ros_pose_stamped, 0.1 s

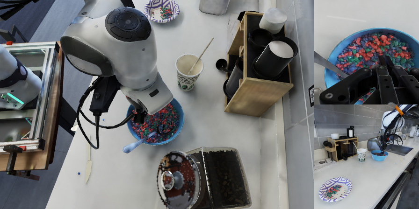R 481 -207 76, 0 0 -100, 17 98 1, 6. Camera 512 -469 651, 2 45 -90, 100 -7 -1
pose: {position: {x: 0.4812, y: -0.2068, z: 0.0757}, orientation: {x: 0.087, y: 0.996, z: 0.003, w: 0.002}}
gripper: {position: 0.0061}

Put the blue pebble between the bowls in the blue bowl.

pose: {position: {x: 0.4793, y: -0.2076, z: 0.0757}, orientation: {x: 0.089, y: 0.996, z: -0.002, w: 0.000}}
gripper: {position: 0.0002}
